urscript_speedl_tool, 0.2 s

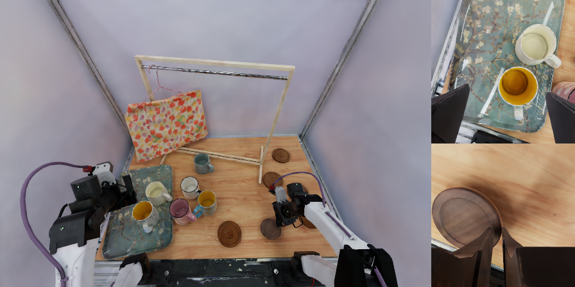R 265 825 234, -29 94 16, 90 22 37, 11. L -366 592 263, -21 66 72, 96 0 29, 90. Camera 873, -2 75 66, 100 3 0

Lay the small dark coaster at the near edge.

speedl(in_tool([-0.025, 0.010, 0.055, -0.01, 0.01, -0.02]), a=5) # right
rq_move(255) # right
speedl(in_tool([0.000, 0.000, 0.000, 0.00, 0.00, 0.00]), a=5) # left
rq_move(0) # left
